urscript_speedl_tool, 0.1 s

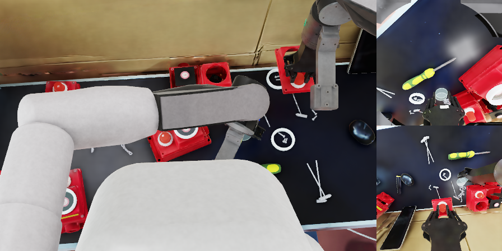R 234 867 474, 0 100 -1, -100 0 4, 21. L 125 976 399, 11 97 24, -89 0 45, 41. Camera 991, 0 92 39, 100 0 0

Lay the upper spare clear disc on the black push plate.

speedl(in_tool([0.000, 0.000, 0.000, 0.00, 0.00, 0.00]), a=5) # right
rq_move(229) # right
speedl(in_tool([-0.017, 0.000, -0.110, 0.00, 0.00, 0.00]), a=5) # left
rq_move(132) # left
